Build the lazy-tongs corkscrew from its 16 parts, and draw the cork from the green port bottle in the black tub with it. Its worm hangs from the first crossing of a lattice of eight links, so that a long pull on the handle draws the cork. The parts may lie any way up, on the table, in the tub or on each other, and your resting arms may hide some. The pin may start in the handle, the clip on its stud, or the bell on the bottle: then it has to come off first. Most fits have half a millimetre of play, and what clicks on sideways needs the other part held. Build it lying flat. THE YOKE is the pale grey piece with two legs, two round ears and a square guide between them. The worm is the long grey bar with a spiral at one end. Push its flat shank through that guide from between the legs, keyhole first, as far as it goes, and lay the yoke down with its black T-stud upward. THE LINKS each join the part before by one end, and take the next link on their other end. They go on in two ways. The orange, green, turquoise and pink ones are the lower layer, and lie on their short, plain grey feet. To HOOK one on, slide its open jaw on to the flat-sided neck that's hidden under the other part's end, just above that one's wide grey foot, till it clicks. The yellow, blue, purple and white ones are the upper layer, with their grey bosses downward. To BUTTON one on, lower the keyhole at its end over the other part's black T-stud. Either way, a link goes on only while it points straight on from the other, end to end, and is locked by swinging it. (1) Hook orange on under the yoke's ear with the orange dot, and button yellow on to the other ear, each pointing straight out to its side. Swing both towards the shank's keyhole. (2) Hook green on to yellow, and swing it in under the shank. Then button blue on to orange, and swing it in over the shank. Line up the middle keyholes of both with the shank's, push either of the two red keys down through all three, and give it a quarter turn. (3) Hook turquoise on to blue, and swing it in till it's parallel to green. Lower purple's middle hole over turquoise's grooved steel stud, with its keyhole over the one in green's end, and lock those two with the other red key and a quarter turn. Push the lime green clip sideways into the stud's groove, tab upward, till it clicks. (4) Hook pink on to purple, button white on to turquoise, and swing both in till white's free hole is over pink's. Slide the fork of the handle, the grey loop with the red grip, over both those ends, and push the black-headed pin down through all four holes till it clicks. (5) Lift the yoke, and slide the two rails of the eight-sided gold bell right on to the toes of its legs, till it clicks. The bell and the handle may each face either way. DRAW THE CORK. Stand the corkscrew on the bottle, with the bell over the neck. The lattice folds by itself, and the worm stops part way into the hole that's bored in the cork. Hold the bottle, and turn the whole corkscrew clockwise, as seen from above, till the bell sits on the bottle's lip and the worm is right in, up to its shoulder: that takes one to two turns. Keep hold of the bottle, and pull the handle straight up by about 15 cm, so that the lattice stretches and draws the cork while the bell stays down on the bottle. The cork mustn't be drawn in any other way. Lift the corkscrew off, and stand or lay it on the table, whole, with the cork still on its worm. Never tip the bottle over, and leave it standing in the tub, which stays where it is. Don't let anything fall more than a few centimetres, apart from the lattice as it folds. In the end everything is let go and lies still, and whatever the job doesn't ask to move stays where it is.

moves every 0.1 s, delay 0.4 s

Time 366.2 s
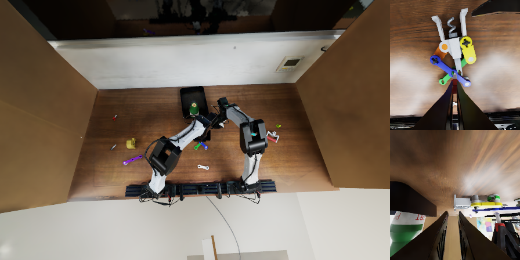C569 R514717343435575493513501401019 L507712315501600499600499496007

R499510498
R500509498
R501508498
R501507498
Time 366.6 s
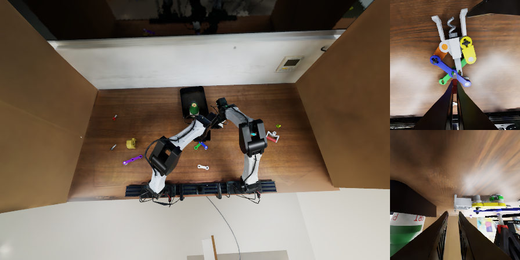C569 R512718343435575493513502401019 L507712315501600499600499496007

R501507499
R501506499
R500504499
hold
